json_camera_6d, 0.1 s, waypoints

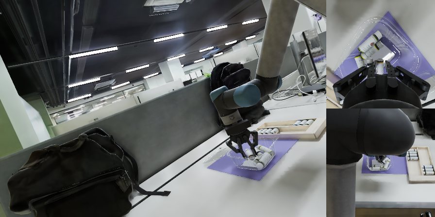R 361 191 730, 46 89 3, -87 44 24, 28. Camera 381, -37 -93 -5
{"arm": {"position": [0.361, 0.191, 0.730], "rotation": [-0.197, 0.138, -0.971, -0.868, 0.435, 0.238], "gripper": 0.028}}

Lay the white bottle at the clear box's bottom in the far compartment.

{"arm": {"position": [0.361, 0.191, 0.729], "rotation": [-0.201, 0.140, -0.970, -0.867, 0.435, 0.243], "gripper": 0.000}}
